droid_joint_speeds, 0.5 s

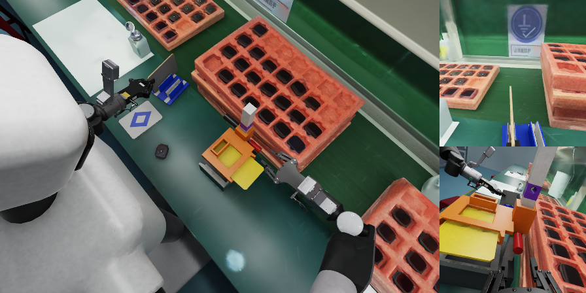R joints 47 53 -78 -65 61 -44 71, 394 -130 155, -5 99 -16, 96 9 26, 32. L joints 56 48 5 -119 -37 -20 34, 307 361 90, 93 18 -33, 19 -98 0, 4. Camera 142 -195 851, 23 26 -94, 75 -66 0

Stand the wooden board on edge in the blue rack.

[0.00, 0.00, 0.00, 0.00, 0.00, 0.00, 0.00, 0.54, -0.03, -0.02, 0.03, 0.04, 0.02, -0.01, -0.01, 0.72]
